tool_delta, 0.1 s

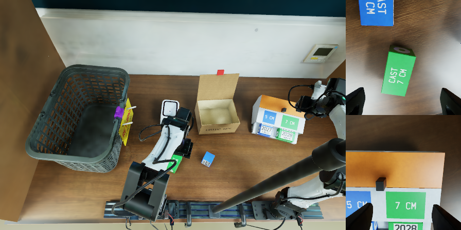R 610 724 516, 15 82 55, 97 0 -26, 59. L 53 820 336, 9 99 6, 96 -8 -25, 76. Camera 940, 3 84 54, 100 -4 0

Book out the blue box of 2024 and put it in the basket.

R500500500500500500501 L515528503502491503501
